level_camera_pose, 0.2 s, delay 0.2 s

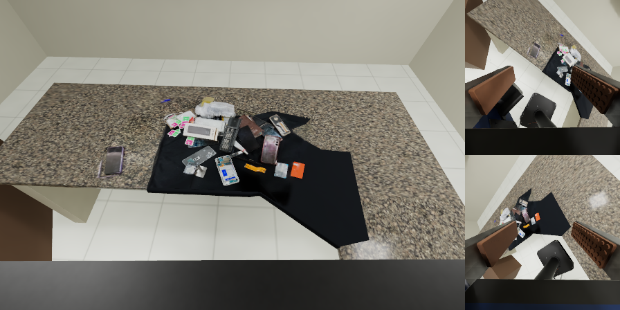R 511 295 227, -10 84 54, 73 43 -53, 75. L -529 292 226, 1 81 59, 81 -35 47, 75. Base. Camera 914, 0 81 59, 100 0 0
R628574307490584554573543447075 L368573306501581559581465547075 B500500500

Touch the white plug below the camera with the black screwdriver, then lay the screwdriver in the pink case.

R628574307490584553573543447075 B519508520
